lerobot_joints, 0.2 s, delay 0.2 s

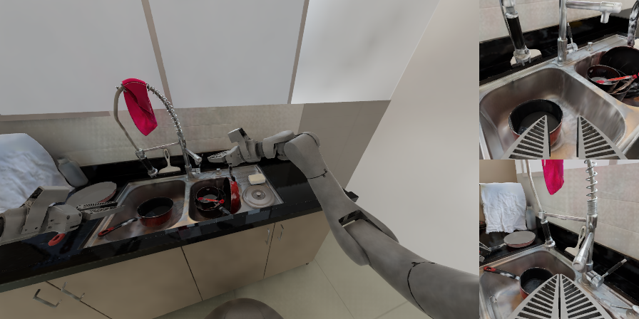R joints -13 -16 -25 -115 21 -66 39, 586 159 255, 37 85 -37, 92 -40 0, 0. L joints 89 43 -60 -110 -27 39 -63, 427 527 121, 75 -32 -57, -39 -92 0, 38. Base. Camera 51 26 559, 87 0 -50, 0 -100 0
{"right_j1.pos": -13.2, "right_j2.pos": -15.9, "right_j3.pos": -25.1, "right_j4.pos": -114.6, "right_j5.pos": 21.2, "right_j6.pos": -66.1, "right_j7.pos": 38.7, "right_grip.pos": 0, "left_j1.pos": 89.4, "left_j2.pos": 42.9, "left_j3.pos": -60.5, "left_j4.pos": -109.5, "left_j5.pos": -26.6, "left_j6.pos": 39.5, "left_j7.pos": -62.9, "left_grip.pos": 32, "forward.pos": 0.0, "left.pos": 0.0, "turn_left.pos": 0.0}

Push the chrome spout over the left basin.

{"right_j1.pos": -13.2, "right_j2.pos": -15.9, "right_j3.pos": -25.1, "right_j4.pos": -114.6, "right_j5.pos": 21.2, "right_j6.pos": -66.1, "right_j7.pos": 38.7, "right_grip.pos": 0, "left_j1.pos": 89.4, "left_j2.pos": 42.9, "left_j3.pos": -60.5, "left_j4.pos": -109.5, "left_j5.pos": -26.5, "left_j6.pos": 39.5, "left_j7.pos": -62.9, "left_grip.pos": 34, "forward.pos": 19.9, "left.pos": 0.8, "turn_left.pos": -0.6}
